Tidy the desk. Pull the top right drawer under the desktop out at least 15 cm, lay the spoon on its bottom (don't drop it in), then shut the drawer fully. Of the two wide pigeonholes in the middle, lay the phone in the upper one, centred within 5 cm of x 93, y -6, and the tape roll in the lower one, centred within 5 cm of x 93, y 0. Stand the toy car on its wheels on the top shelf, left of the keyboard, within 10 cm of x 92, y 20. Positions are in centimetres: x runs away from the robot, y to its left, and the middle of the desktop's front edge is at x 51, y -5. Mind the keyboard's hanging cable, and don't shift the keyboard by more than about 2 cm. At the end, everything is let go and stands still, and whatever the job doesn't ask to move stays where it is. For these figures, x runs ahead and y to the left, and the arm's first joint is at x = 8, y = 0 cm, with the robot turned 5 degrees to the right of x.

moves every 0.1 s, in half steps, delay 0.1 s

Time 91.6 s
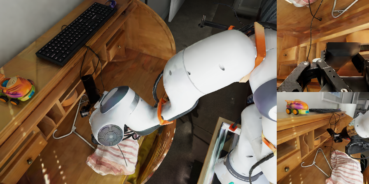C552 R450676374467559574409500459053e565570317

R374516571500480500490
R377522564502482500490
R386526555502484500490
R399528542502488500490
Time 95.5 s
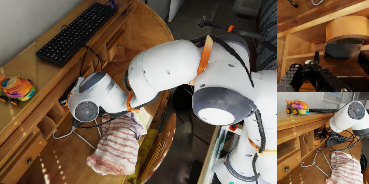C552 R422681390458559569415501448072e544584323

hold
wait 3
R503502490
R510504483
R524506460
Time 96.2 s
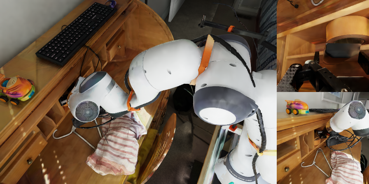C552 R422681390458559569415501448072e545583323

R536506441
R548504441505496507485
R556502447513490511485
R561500474520480516461
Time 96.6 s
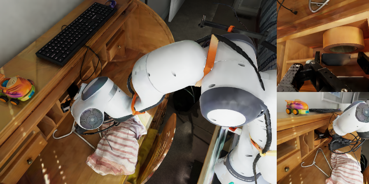C552 R425683382456559568417501445065e547581321

R563498496524474521471
R553496514522476520460
R540494518518480518467
R514488524512488515476
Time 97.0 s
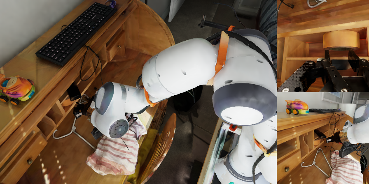C552 R434685380442548566425501434035e552577320

R491486525509492511486
R473486529505496509500
R460488532503500506500
R448490535503500506500
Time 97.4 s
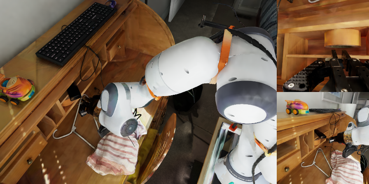C552 R435684381438544565428501430016e553577320

R440496532
R434504531
R433510529e452538521
R435512527e453538523
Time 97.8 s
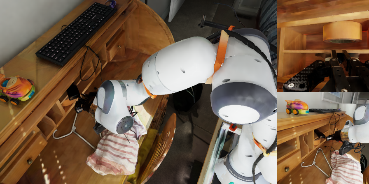C552 R430682384437542565428501430016e551578321

R437512526
R447512523
R456512520
R464512516
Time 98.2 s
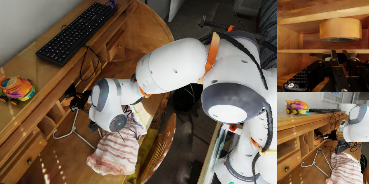C552 R425682386437541565428500430016e548581323

R470512513
R475510511
R477510512
R479510512
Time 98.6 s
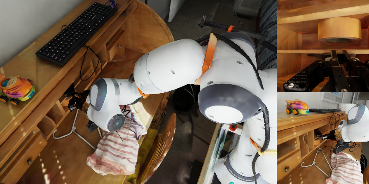C552 R423682386437541565428500430016e547582323

R481510510
R487508507
R492506503
hold
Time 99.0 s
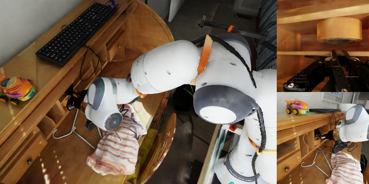C552 R421683388437542565428500430016e545584324

hold
R504496498
R504496498
R504496498
R504496498
R504496498
R504496498
R504496498
R504496498
R515494490
R524494482
R550492461498500498500
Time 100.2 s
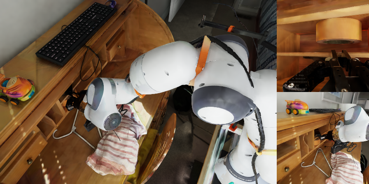C552 R420684388437542565428500430016e545584324

R574488443496500498500
R589482433495502493532
R596474431491502491532
R602468432489502487540
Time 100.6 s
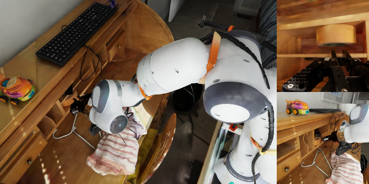C552 R427683381437546563429500430023e550579322

R603468434486502484540
R592474447487502487540
R579480460489502489540
R555490476495502493534
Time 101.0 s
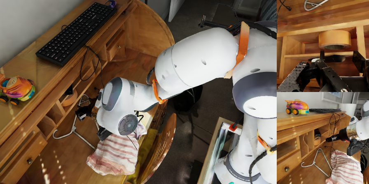C552 R439679372441554560429500430060e561572320

R535498488496502496525
R523504494500502496516
R514506497500502498506
R512506499
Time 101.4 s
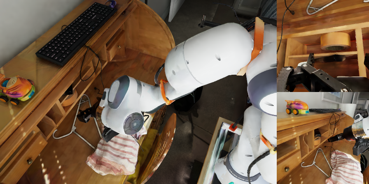C552 R443678369442557558429500429089e566570320

R510504501
R508502501
R506500503
R504498502
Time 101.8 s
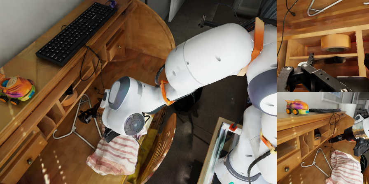C552 R444679369442557558429500430089e566569320

R502498502
hold
hold
hold
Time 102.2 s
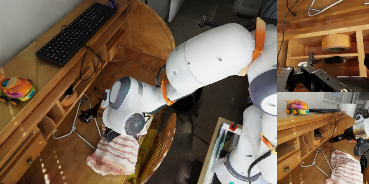C552 R444678369442557559429500430089e566569320

hold
hold
hold
hold
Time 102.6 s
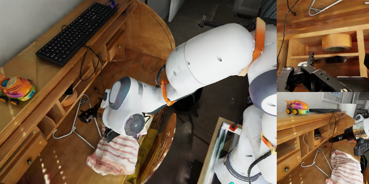C552 R444678369443557559428500430089e566569320

hold
hold
hold
hold
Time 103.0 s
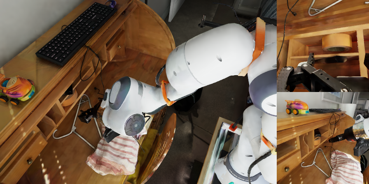C552 R444678369443557559428500430089e566569320

hold
hold
hold
hold
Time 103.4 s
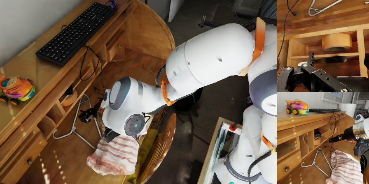C552 R444678369443557559428500430089e566569320

hold
hold
hold
hold
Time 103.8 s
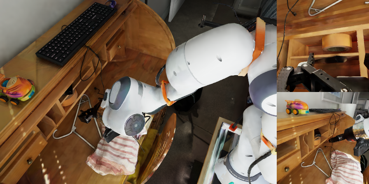C552 R444678369443557559428500430089e566569320

done
